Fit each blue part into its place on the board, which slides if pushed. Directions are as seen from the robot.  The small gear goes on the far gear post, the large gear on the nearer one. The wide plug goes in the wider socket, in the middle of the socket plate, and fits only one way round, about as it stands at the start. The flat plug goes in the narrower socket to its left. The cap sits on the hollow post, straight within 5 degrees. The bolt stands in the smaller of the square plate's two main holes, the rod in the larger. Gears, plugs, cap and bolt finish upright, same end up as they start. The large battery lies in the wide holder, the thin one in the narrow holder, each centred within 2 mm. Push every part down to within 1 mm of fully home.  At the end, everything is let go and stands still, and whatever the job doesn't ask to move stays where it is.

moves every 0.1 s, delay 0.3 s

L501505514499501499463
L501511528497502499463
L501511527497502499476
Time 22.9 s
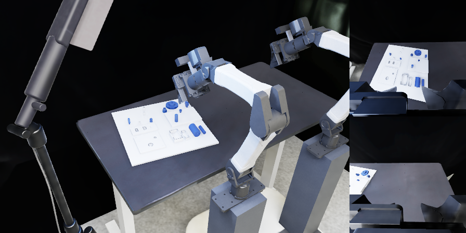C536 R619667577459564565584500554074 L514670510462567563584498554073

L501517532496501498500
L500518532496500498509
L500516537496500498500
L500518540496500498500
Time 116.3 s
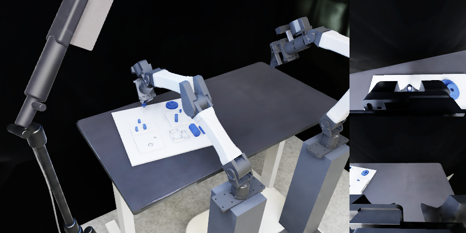C536 R619666577459564565584500554074 L464708565474569567593500536012

L499518501
L499519501
L499521501
L500523500
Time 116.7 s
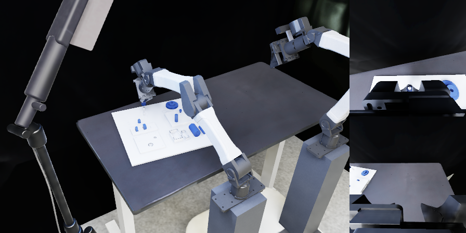C536 R619666577459564565584500554074 L464708565473569567593501536012

L501523499498500498490
L501524499497500497490
L502523498497500497490
L502522498497500497490
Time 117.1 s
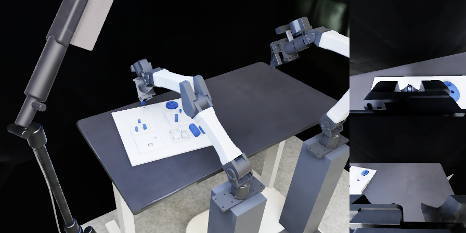C536 R619666577459564565584500554074 L463707566473568568593501536012

L502521499497500498490
L502519499498500498490
L501514499
L501508499
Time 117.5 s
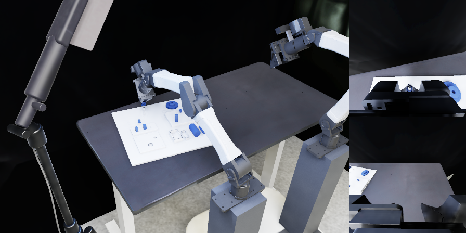C536 R619666577459564565584500554074 L464710566473569568593501536012

hold
hold
hold
hold
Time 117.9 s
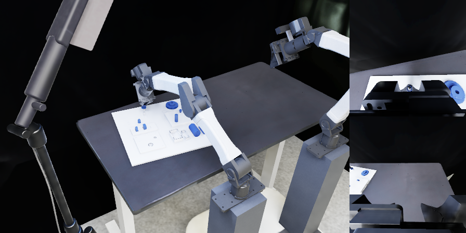C536 R619666577459564565584500554074 L464713566474570567593500536012

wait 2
L500501499
L500503499
L500505499
L500505499
L499505499
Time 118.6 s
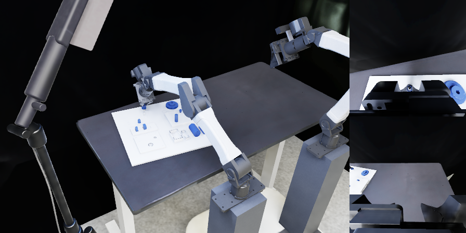C536 R619666577459564565584500554074 L464714566474570567593500536012

L499505499
L500506500
L500507500
L501509499499499499490
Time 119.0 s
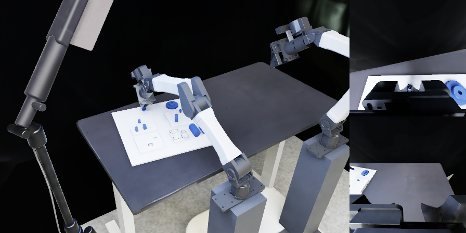C536 R619666577459564565584500554074 L464715566474570567593500536012

L501510497498499499490
L502512496497499498490
L502513495496499498490
L503515494496499497490
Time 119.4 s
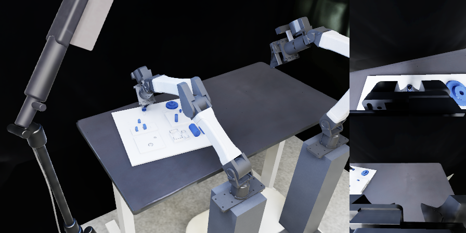C536 R619666577459564565584500554074 L464717566474569567593500536012

L504518493495499497490
L504520492494499496490
L504521491494499496490
L505524490494499496490
L506526489493499495490
L507529488492499495490
L508532487492499494490
L509534486491499494490
L510537485490499493490
L500500500500500500490
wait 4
L501501500
L501500500499500500519
L500499500500500500519
L502486499499500500518
L504473500498500499500
L518468502497500499500
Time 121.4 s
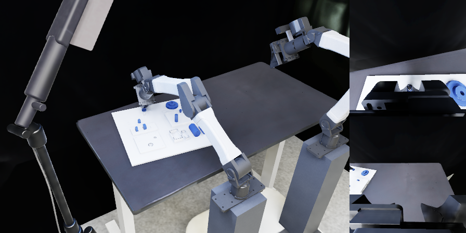C536 R619666577459564565584500554074 L464717566474569567593500536031

L530465506497500499500
L537474504496500498500
L546476504496500498524
L547473504497499499524
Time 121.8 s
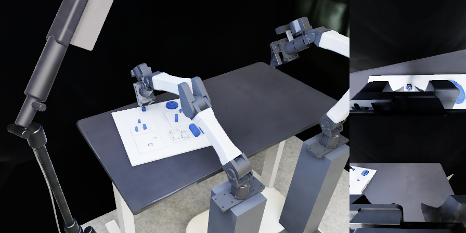C536 R619666577459564565584500554074 L466713566475571566593500536030

L544469503498497500513
L542468506500497501500
L541470506500497501500
L537474506500497501500
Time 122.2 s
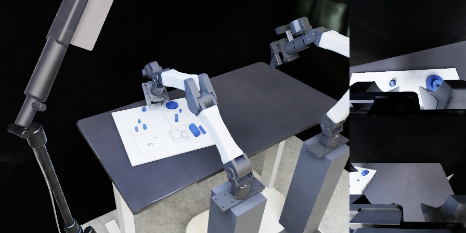C536 R619666577459564565584500554074 L482715568480577560594498533055

L524474505501497501500
L518479504501496501500
L513482503501496501500
L513483504501497501500
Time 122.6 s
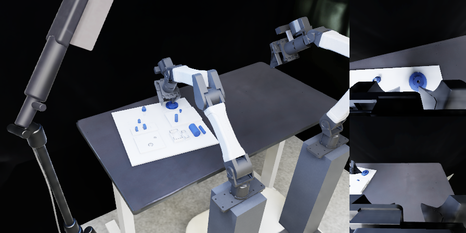C536 R619666577459564565584500554074 L495714570481579558595499532053

L512484504501497501500
L511484504
L506486504
L501489504
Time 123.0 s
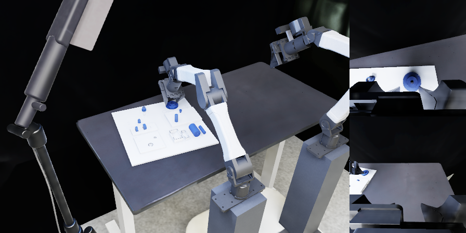C536 R619666577459564565584500554074 L498715571480580556594499534053

L498491505
L497492506
L497494507
L497497508
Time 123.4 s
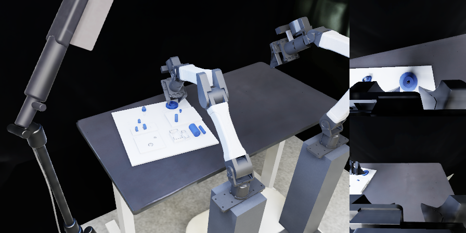C536 R619666577459564565584500554074 L500715572480580556594499534053

L497497506
L498495505
L498492504
L498490505
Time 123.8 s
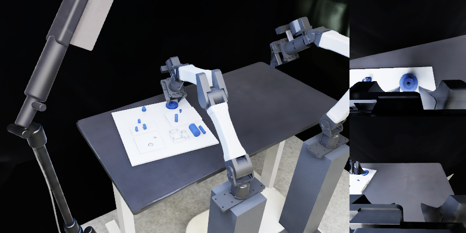C536 R619666577459564565584500554074 L499716573480580556594499535053

L498490505
L498490505
L499492504
L500496501
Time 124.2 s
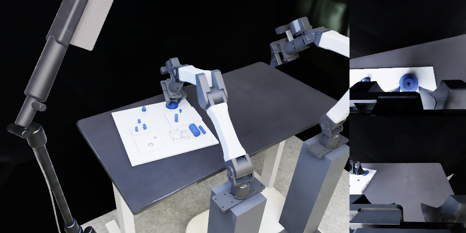C536 R619666577459564565584500554074 L499716573480580556594499535053

hold
L502501499
hold
hold
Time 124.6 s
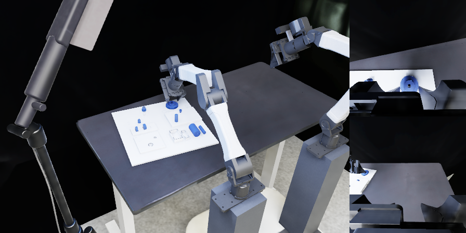C536 R619666577459564565584500554074 L499714574478579557593499536053

hold
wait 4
L499501501
L498503502
L497505502
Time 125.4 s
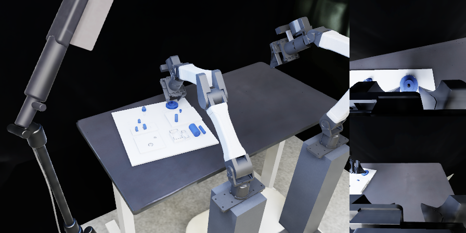C536 R619666577459564565584500554074 L499714574478579557593499536053

L497507503
L497507503
L496506504
L496504504
L496501504
L496499504
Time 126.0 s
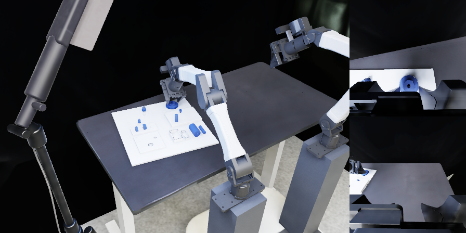C536 R619666577459564565584500554074 L499717574479580556593499536053

L496499504
L496499504
L496499504
L496498504
L497498503
L498498502
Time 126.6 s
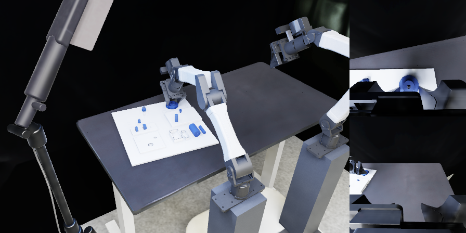C536 R619666577459564565584500554074 L499718574479580556593499536053

hold
hold
hold
hold
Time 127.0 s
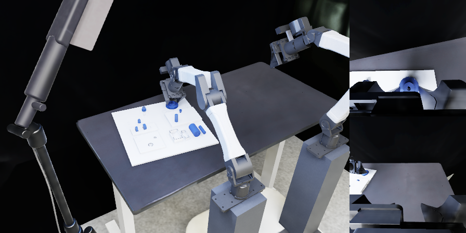C536 R619666577459564565584500554074 L498717576478579557593499536053

L501500499500500500460
L501500499500500500460
L500500499500500500460
L500501498499500500471
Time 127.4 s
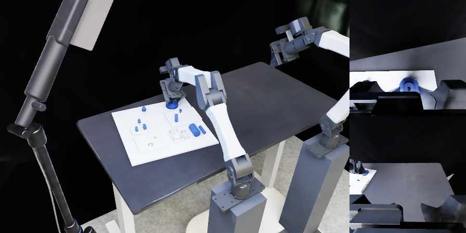C536 R619666577459564565584500554074 L498717576478579557593499536040

L501501498499500500472
L501501498499500500472
L500486498
L498471497
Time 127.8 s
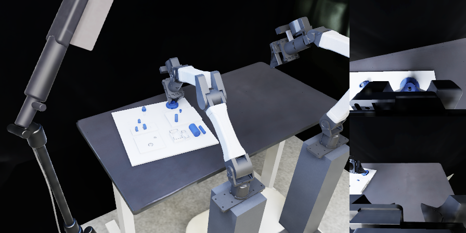C536 R619666577459564565584500554074 L498717576478579558593500536029

L484460488499502500490
L470457480
L461476470498502499490
L458493463496502497490
L463504464495503497490
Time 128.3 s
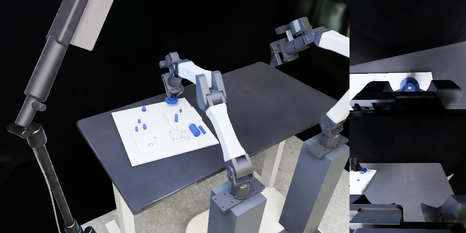C536 R619666577459564565584500554074 L495706577477577560594501535029

L480503476496505497490
L482501482498506498490
L482502484499506498490
L478504483499506498490
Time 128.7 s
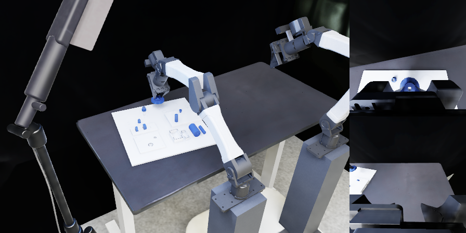C536 R619666577459564565584500554074 L478704565476578557592501538029

L481506484499504497490
L480509483498503497490
L487511486498503497490
L492511490499504498490
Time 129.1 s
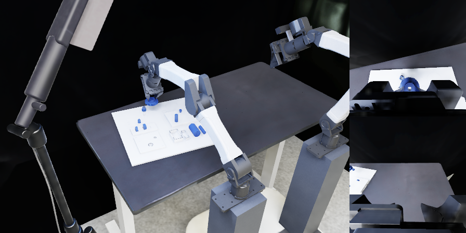C536 R619666577459564565584500554074 L471703561478578559594501534029

L495511491499504498490
L497511494499504497490
L499509497500503498490
L501510499
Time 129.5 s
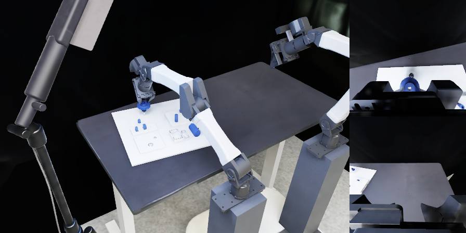C536 R619666577459564565584500554074 L465706556479579558594501533029

L501512499
L501511499
L499504502
L499499503
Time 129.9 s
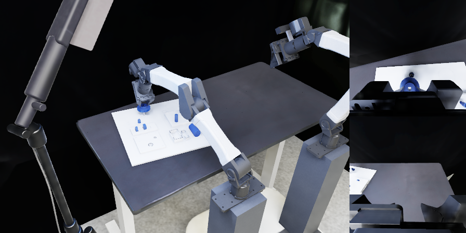C536 R619666577459564565584500554074 L465710556481580557595500532029

L498496503
L499496502
L500495501
L500495501
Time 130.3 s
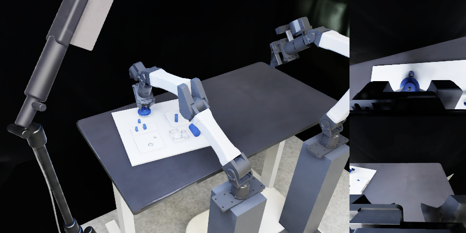C536 R619666577459564565584500554074 L465713556481580557595500532029

L500495501
L500494500
L500494500
L500494500
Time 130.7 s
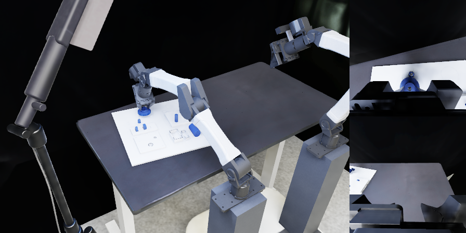C536 R619666577459564565584500554074 L465713556481580557595500531029

L501493500
L501493500
L500493500
L500494500
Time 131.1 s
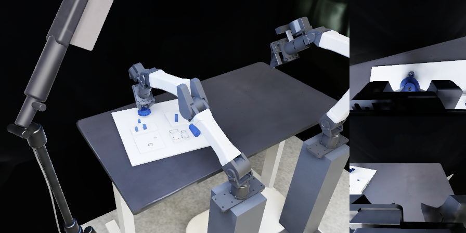C536 R619666577459564565584500554074 L465713556482580558595499531029

L500494500
L501495500
L500497500
hold
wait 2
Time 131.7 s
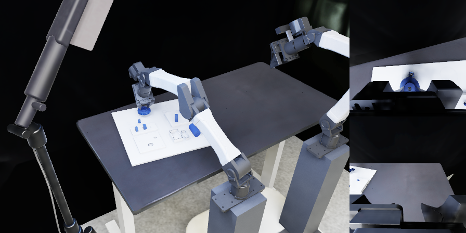C536 R619666577459564565584500554074 L465711556481579559595499531029

hold
L501503499
L501504499
L501506499
L501507499
L500506500
L499505502
L499505502
